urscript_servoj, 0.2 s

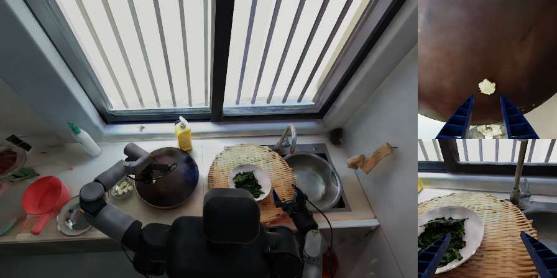R joints 38 -20 -30 -128 81 -40 26, 313 -355 149, 93 24 -28, 25 -97 -1, 102. L joints -67 83 -68 -96 -89 -75 -39, 379 354 95, 1 0 -100, -99 -15 -1, 37. Camera -99 30 1244, 55 1 -84, 2 -100 1
servoj([0.6667, -0.3548, -0.5253, -2.2303, 1.4135, -0.7036, 0.4572]) # right
rq_move(0) # right
servoj([-1.1670, 1.4517, -1.1918, -1.6800, -1.5521, -1.3053, -0.6746]) # left
rq_move(162) # left

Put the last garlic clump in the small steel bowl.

servoj([-1.1415, 1.4253, -1.2098, -1.6664, -1.5801, -1.2660, -0.6815]) # left
rq_move(161) # left
